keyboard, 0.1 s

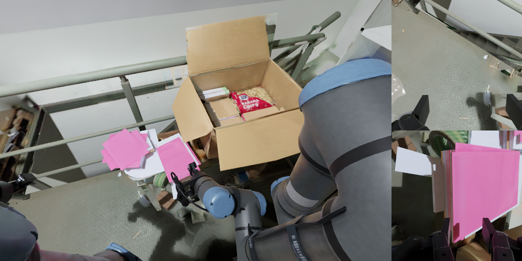R -16 730 321, -27 75 61, -33 -66 67, 40. L -631 651 216, -30 89 35, 64 -9 77, 88. Camera 842, 0 80 60, 100 0 0

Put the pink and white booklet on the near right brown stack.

R> d2 f3 w2 i1 e1
